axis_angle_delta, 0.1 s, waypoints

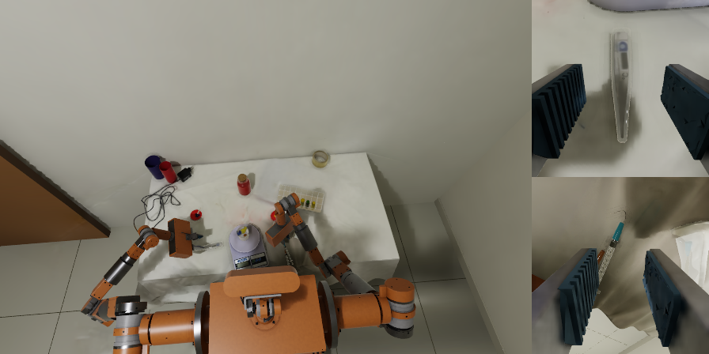R 373 -107 54, -9 -10 -99, 64 -77 3, 27. L 388 283 65, 9 -57 -82, -99 -13 -1, 46. Camera -94 -11 1376, 52 -2 -85, -8 -100 -2

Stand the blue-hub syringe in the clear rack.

right position: -1.2 -0.3 -0.4; rotation: 0.22 -0.27 -0.94 8.3; gripper: 3.0
left position: 0.0 0.0 0.0; rotation: 0.08 0.92 0.38 0.3; gripper: 4.6
